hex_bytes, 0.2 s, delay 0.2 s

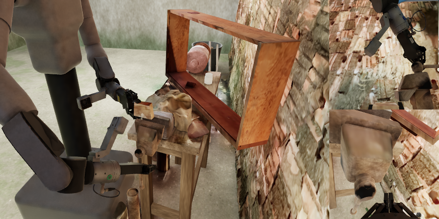R -38 512 538, 68 48 55, 73 -35 -59, 0. L -92 387 683, 56 -3 -82, 2 100 -2, 50. Camera 516, 0 50 87, 100 0 0

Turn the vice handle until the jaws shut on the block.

7E47AC81781F7F37F9FFF7EC8A27ED80080581080A
